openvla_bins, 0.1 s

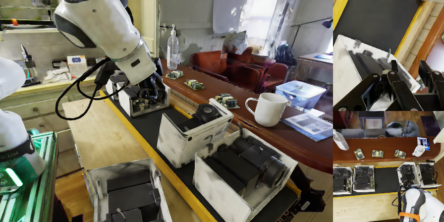R -24 -63 583, 33 41 85, 28 -90 32, 38. Camera 496, 3 -87 -49

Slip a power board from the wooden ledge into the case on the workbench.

143 122 141 117 125 118 106
